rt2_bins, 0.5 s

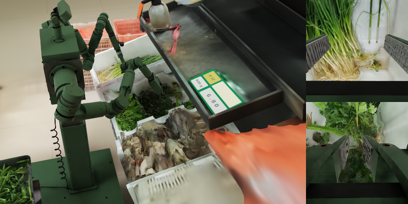R 579 -55 33, 52 -10 -85, -16 -99 2, 23. L 396 433 73, 30 0 -95, -2 -100 -1, 85. Camera 3 -1772 1399, 21 77 -60, 96 -26 0

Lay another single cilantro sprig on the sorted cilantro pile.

0 21 153 122 132 161 151 183 128 128 128 128 128 128 0
